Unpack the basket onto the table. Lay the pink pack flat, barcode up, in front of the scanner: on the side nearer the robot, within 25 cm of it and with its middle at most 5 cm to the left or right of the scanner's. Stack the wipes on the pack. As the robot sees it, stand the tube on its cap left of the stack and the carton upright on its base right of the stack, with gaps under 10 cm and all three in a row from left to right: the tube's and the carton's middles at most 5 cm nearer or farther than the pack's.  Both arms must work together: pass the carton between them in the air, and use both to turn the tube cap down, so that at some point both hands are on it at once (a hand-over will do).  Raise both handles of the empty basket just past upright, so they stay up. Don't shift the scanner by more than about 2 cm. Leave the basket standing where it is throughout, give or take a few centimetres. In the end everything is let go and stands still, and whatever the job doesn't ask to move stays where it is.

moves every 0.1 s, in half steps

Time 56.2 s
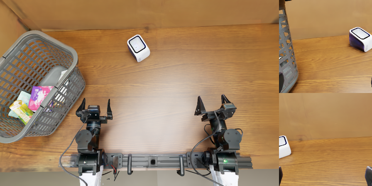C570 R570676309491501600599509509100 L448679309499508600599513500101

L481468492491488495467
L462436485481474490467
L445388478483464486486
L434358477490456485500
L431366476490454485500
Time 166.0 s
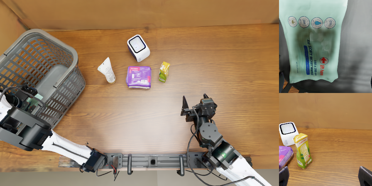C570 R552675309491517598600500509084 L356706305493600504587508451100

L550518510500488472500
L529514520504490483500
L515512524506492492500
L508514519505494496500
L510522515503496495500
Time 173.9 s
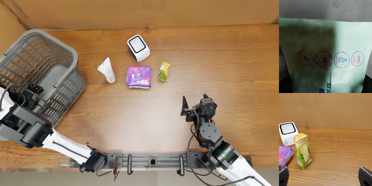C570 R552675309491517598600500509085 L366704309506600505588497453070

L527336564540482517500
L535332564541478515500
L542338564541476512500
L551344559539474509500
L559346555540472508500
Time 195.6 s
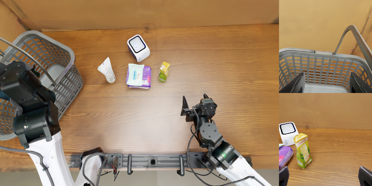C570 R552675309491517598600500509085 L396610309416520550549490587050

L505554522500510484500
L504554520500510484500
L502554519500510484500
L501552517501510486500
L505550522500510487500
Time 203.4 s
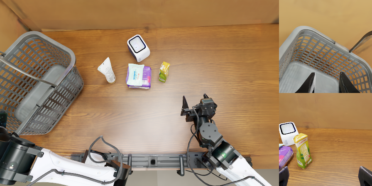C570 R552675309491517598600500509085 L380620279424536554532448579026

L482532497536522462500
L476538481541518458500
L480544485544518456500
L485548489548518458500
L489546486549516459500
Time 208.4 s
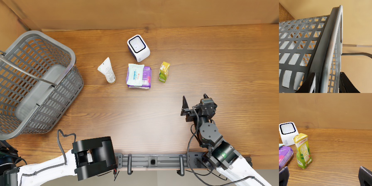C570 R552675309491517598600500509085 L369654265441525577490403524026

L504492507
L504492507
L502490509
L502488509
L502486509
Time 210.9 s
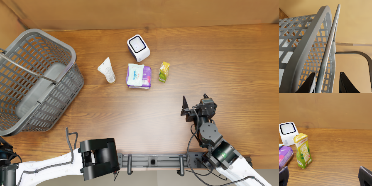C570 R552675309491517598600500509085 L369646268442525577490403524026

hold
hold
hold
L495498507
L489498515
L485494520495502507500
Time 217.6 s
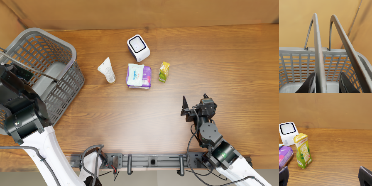C570 R552675309491517598600500509085 L389616314425526561560486579026

hold
L511494485
L521490472
L543482454
L555470441504496502500
L539466450508494504500
L532462450511490504500
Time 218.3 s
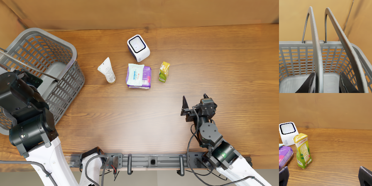C570 R552675309491517598600500509085 L399615310429528564564487576026

L527468451508488504500
L525468448507488502500
L515462452508486504500
L507456452509484505540
L507452455512484505540
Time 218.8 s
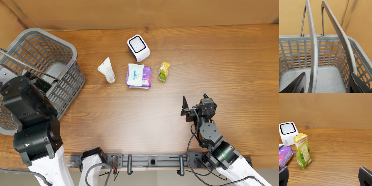C570 R552675309491517598600500509085 L406616306431531565565488575056

L506450454514484507533
L502450452514482507515
L499452454514482507507
L499454454512482505500
L499456454512484505500
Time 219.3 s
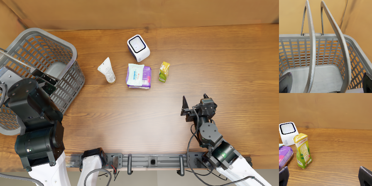C570 R552675309491517598600500509085 L410615304430530565565489575080

L496454457514484504500
L490456459514484504500
L488458463514484504500
L488462466512486505500
L486462467511486504500
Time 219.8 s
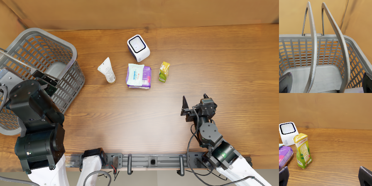C570 R552675309491517598600500509085 L411614303430530565564488576080

L486464467511486504500
L487464469511486504500
L488470473511488504500
L490482482507492502500
L495490491
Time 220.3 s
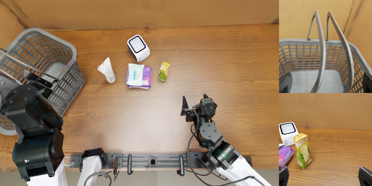C570 R552675309491517598600500509085 L410610299426525562561485578080

L497494497
hold
hold
L500504503
hold
L500504503
hold
L500504503
L501504502
L501504502
L501504502
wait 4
L500504503
L500504503
hold
hold
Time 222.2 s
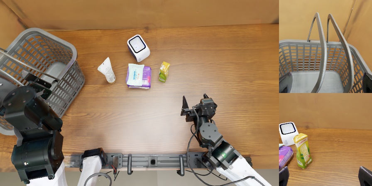C570 R552675309491517598600500509085 L410609298426524563561484578080

hold
hold
hold
hold
hold
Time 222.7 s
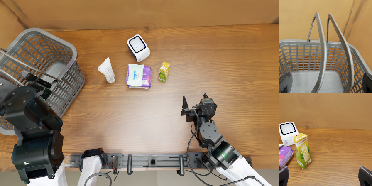C570 R552675309491517598600500509085 L410609298426524563561484578080

hold
hold
hold
hold
hold
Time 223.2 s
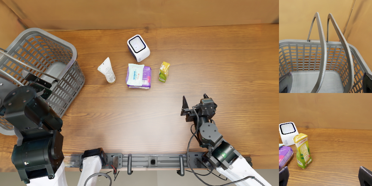C570 R552675309491517598600500509085 L410609298426524563561484578080

done
